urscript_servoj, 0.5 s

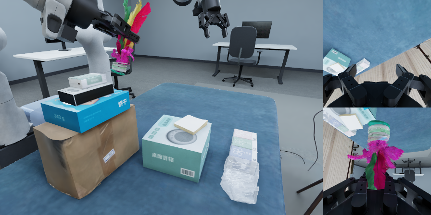R joints 38 -34 -29 -155 70 148 23, 451 -88 344, 42 77 -48, -89 46 -5, 23. L joints 15 -1 2 -119 -28 128 -152, 590 362 332, 34 -29 -90, 65 76 0, 85. Camera 751 -520 373, -40 82 -41, 90 44 1
servoj([0.6654, -0.5913, -0.5110, -2.7106, 1.2213, 2.5802, 0.3967]) # right
rq_move(186) # right
servoj([0.2596, -0.0231, 0.0429, -2.0727, -0.4938, 2.2425, -2.6442]) # left
rq_move(0) # left

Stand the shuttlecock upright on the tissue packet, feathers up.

servoj([0.5198, -0.8204, -0.6544, -2.8141, 1.1642, 2.4024, 0.3411]) # right
rq_move(1) # left
